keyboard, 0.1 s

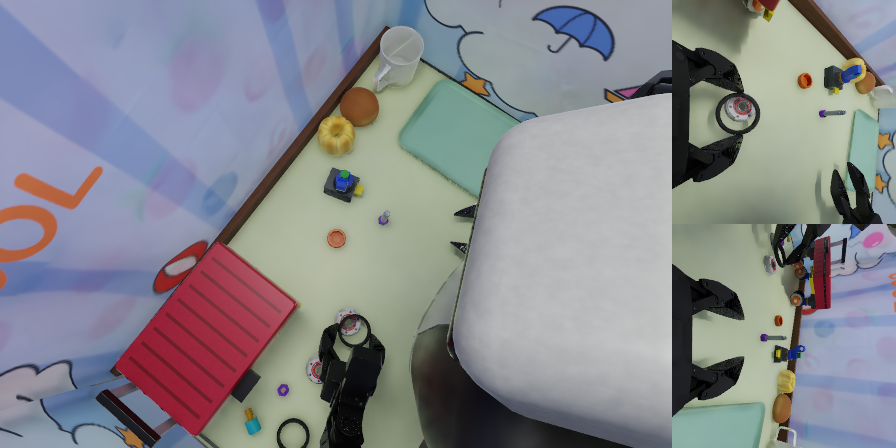R 258 816 161, -94 27 18, 19 0 98, 59. L 38 820 -53, 14 78 61, 95 6 -29, 67. Camera 871, 0 98 21, 100 0 0

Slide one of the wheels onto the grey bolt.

L> a2 f1 w3 k1 e4 l1 x15
